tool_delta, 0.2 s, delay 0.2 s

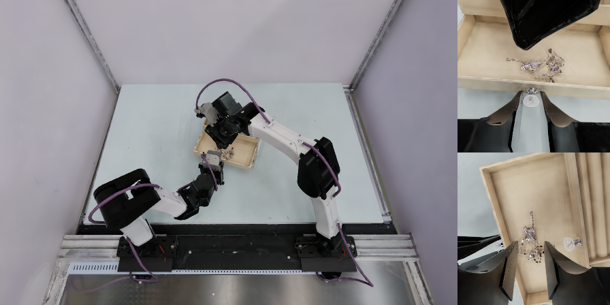R -38 809 525, -47 84 28, 52 0 85, 31. L -46 860 466, 28 17 95, 96 -6 -27, 18. Camera 952, -1 86 51, 100 1 0

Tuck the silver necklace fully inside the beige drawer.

R489495511499494503499 L500500500500500500482
